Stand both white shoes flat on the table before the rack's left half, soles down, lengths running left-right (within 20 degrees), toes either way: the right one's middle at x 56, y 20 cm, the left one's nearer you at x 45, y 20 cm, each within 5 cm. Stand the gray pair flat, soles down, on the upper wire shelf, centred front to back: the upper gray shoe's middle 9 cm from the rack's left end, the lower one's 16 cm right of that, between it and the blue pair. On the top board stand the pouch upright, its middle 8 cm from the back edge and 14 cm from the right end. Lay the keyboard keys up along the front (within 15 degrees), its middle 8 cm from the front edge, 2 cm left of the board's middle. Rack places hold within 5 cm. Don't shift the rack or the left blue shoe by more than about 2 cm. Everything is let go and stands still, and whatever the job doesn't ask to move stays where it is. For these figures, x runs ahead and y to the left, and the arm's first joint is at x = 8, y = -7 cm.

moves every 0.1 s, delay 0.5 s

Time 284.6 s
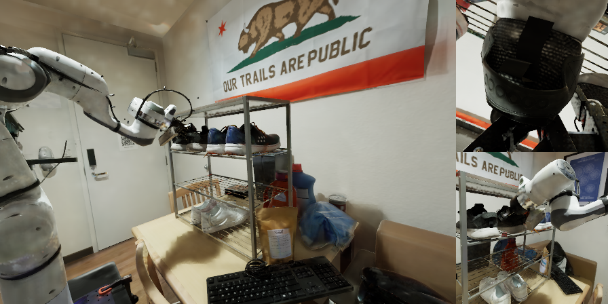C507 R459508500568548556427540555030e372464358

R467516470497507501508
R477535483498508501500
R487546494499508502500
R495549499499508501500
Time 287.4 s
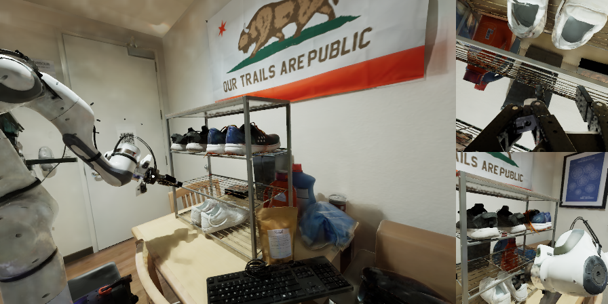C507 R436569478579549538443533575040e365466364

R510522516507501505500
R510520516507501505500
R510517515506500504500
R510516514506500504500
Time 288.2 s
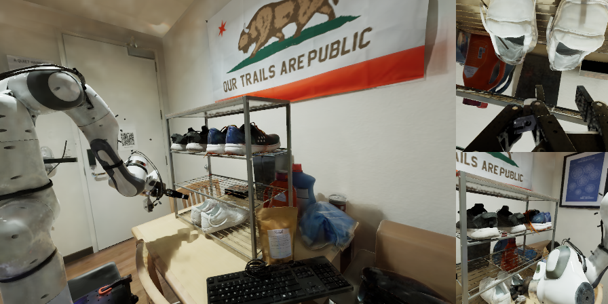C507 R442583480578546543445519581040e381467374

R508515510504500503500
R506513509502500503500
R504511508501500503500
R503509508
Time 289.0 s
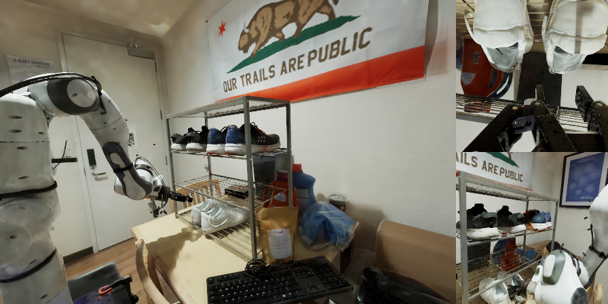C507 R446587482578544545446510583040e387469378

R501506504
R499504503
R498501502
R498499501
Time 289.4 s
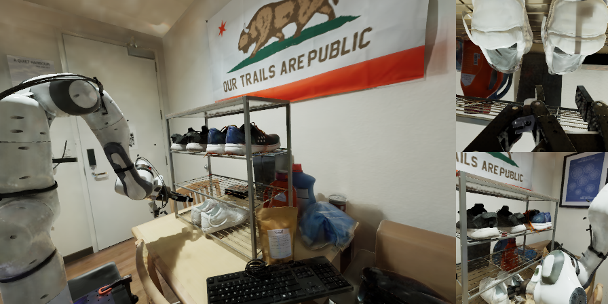C507 R446587483577544545446510583040e389469379

R498498500
R498498500
R498498500
R499498499
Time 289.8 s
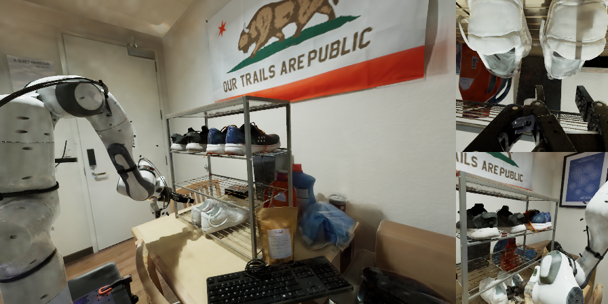C507 R447589484577545545446509583040e390470380

R500498499
R500498499
R500497499
R500497499
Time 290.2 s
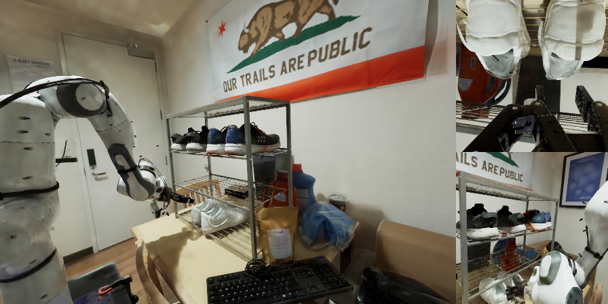C507 R446589484577545546445509583040e391470380

R500498499
R500499498
hold
R500501498
R500501498
R511508503499499501500
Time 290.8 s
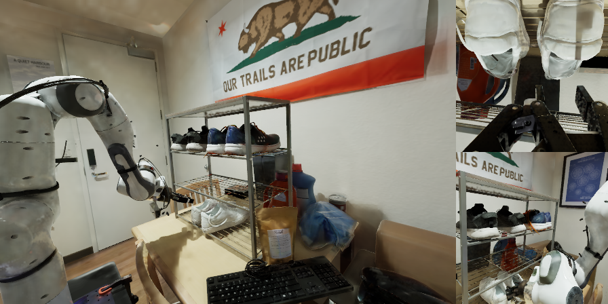C507 R446589485576545546445509583040e390470380

R521514507499499502500
R531521513498498503500
R537527518498498505500
R537531522498498505500
R536533523499499505500
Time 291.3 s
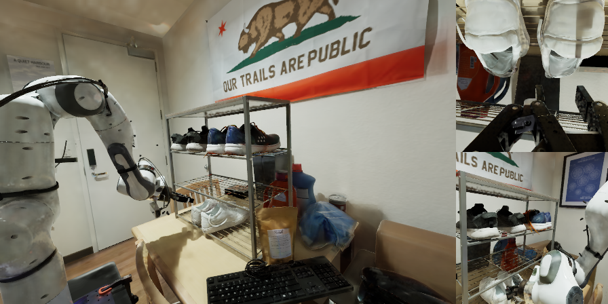C507 R447588484576545546445509583040e391470380

R531531522499499504500
R526529522500499504500
R523526521500500503500
R521524520
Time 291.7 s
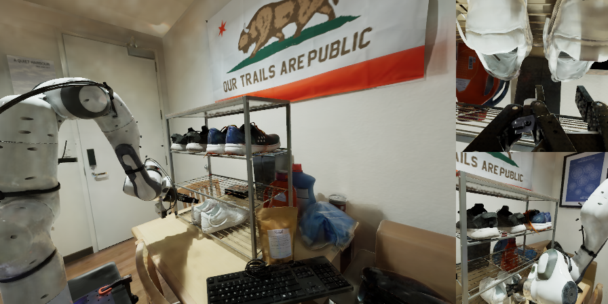C507 R455591486575546547443510582040e396472382

R518520517
R514516514
R512513512
R510511510
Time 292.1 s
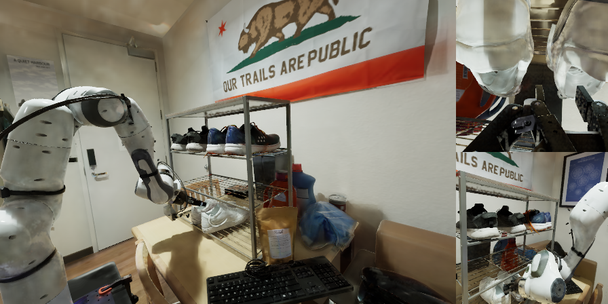C507 R463598490574548547442510581040e405477386

R508508509500500501460
R507507507500500501460
R506506506501500501463
R505506505501500501472
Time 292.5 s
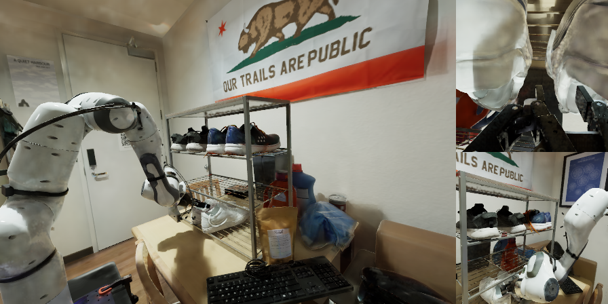C507 R466602493573549547442509581040e410480388

R505506505501500501482
R505506504501501501487
R505506504501501501488
R505506504501501501488
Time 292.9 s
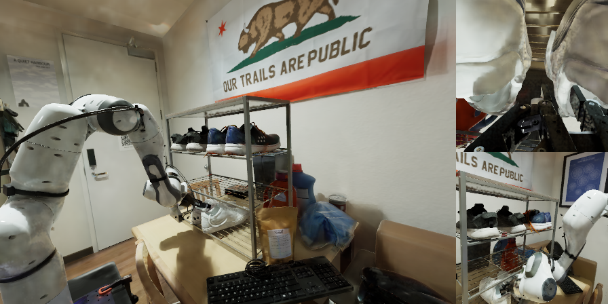C507 R467602494573549547442509581018e411481389

R505506504
R505506504
R505506503
R505506503
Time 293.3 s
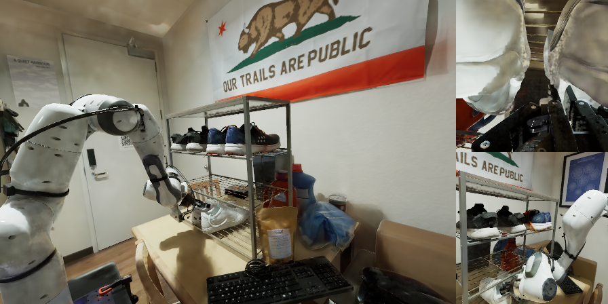C507 R467602494573549548441510580011e411481389

R495501498
R486497493
R477492488
R469488483
R470488483
R468484480
R471481479
R474479479502503500490
R481479482502503499490
R484478484503503499490
R487477486503502498490
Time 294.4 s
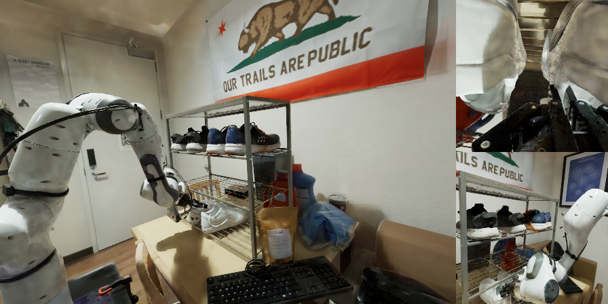C507 R461602493572551548440510580011e409480388

R487477487503502498490
R487477488503502498490
R488477488503503498490
R488477489503503498490
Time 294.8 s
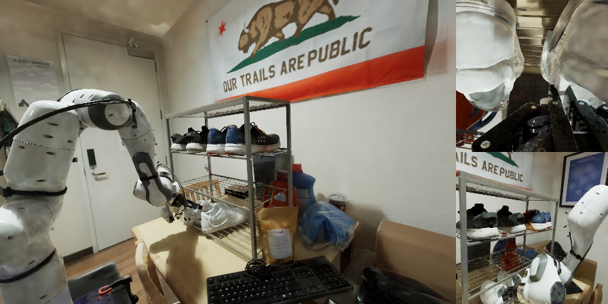C507 R455601490571552547440509580011e406477386

R489477489503503498490
R491479491503502498490
R493480492503502498490
R495481493503502498490
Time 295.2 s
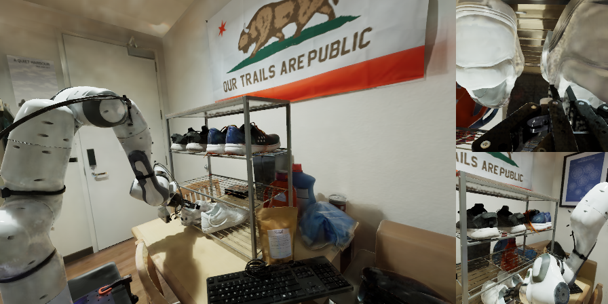C507 R453600488571552547440509579011e403476385

R495482494503502498490
R496483494503502498490
R496483494503502498490
R496483495503502498490
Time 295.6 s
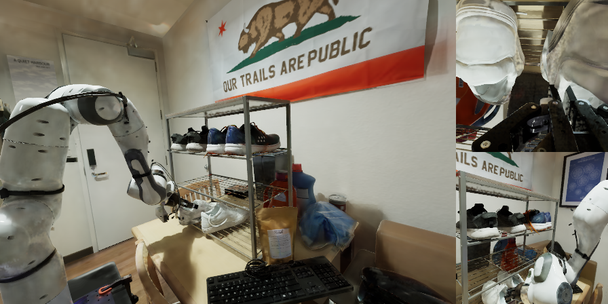C507 R451599487571552547440510580011e401474384

R497485497502502498490
R499489498
R500494499
R502499500
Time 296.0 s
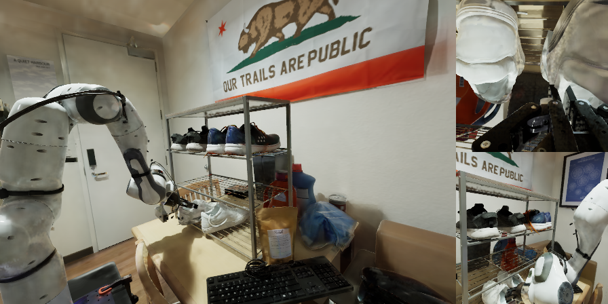C507 R451598486571552547441509580011e399474383

R502503500
R502504501
R502504501
R502504502
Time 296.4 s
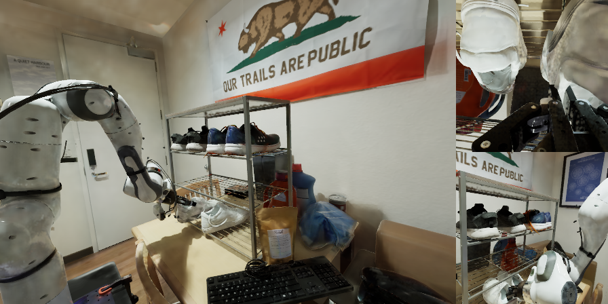C507 R450594485573550547442508581011e396472382

R502504502
R502504502
R503503502
R503502502
R503501503
R502500503
R501499502
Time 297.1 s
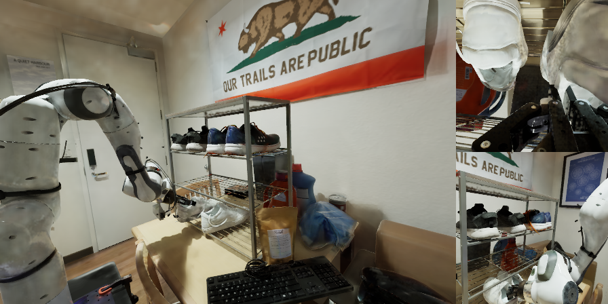C507 R449594485573550547442508581011e395472382

hold
hold
hold
hold
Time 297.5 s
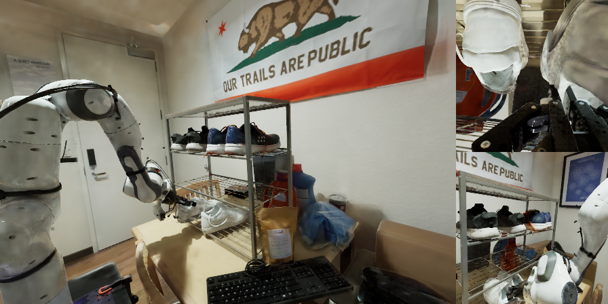C507 R450595485573550546443508581011e396472382

R489493493494498496490
R477487486489496494490
R466480479484495491490
R458473474483494490490
R455468470482494488490
R456466468482493488490
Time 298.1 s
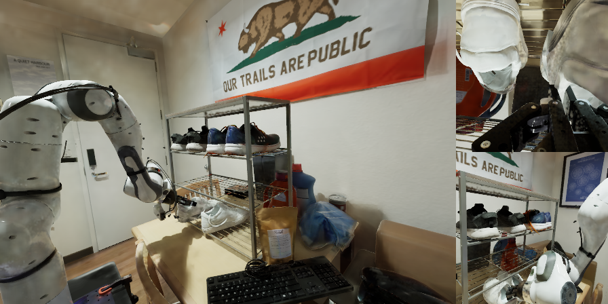C507 R450595485573550546442509581011e395472382

R458466466481493488490
R460467465481493488490
R461468465481493489490
R462468465481493490490
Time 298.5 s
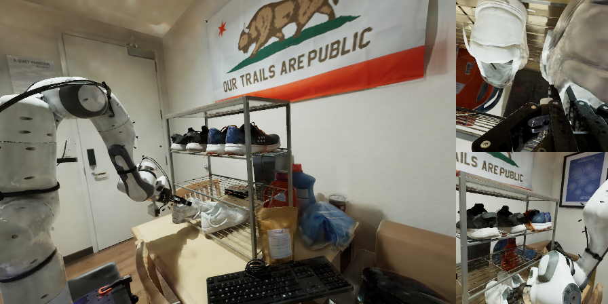C507 R441592482574553541440526576011e388469379

R463468465481492493490
R465468464481490496490
R471469465484489504490
R479470466486488510490
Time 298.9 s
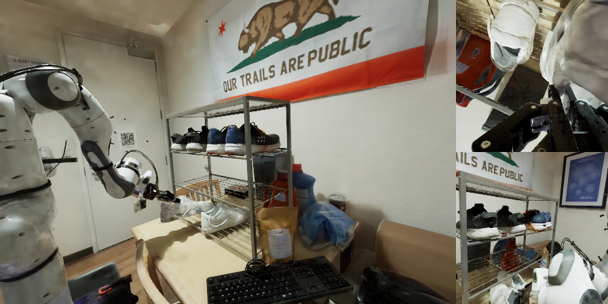C507 R429585475577553535439546565011e373466371

R491476472491490517490
R499482478495491521490
R504490485498490523490
R505497490500489525490
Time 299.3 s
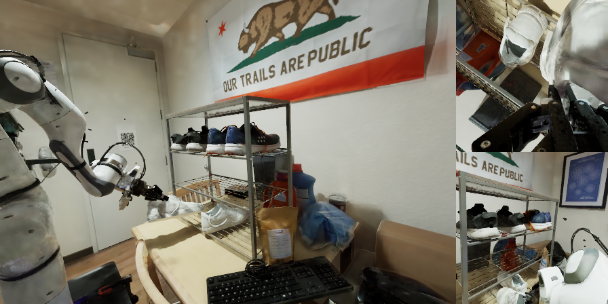C507 R417578467575559529435559549011e361466358

R504503495501485524490
R501506499502483523490
R498508503504479520490
R496509506505477518490
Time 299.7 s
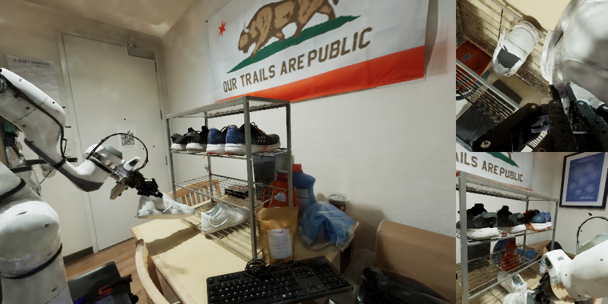C507 R416572461560575528421549538011e358467344

R494511510507475515490
R493512512507474512490
R493512514508473510490
R492512515509473508490
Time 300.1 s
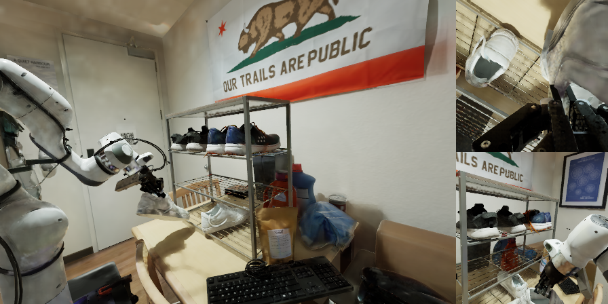C507 R419573459536586535408529526011e368467338

R492511516510473506490
R492510516511473505490
R492509517512473505490
R491506517512473506490
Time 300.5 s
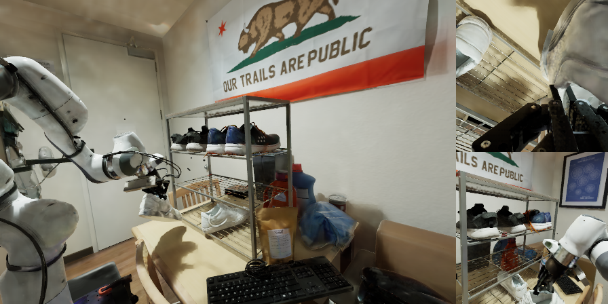C507 R419577461514588545401514502011e382467335

R490506517514474507490
R488506516515474509490
R485510514516475511490
R482512513517475512490
